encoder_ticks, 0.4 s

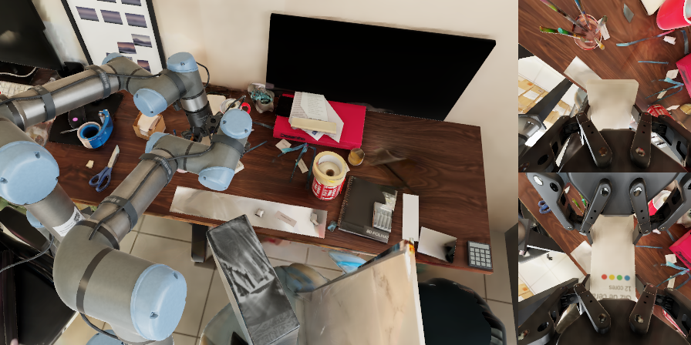R joints -50 -103 -99 -60 104 -56, 505 104 208, -3 27 -96, 99 11 0, 84. L joints -70 -91 -110 -75 73 -75, 498 180 208, 3 -31 -95, 100 9 0, 76. Camera 235 -535 1326, 27 43 -86, 86 -52 0
1475,877,925,1370,3226,1407,84,1249,1017,801,1198,2877,1195,76

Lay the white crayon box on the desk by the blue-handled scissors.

1415,876,916,1376,3230,1383,88,1312,1050,811,1133,2885,1268,35
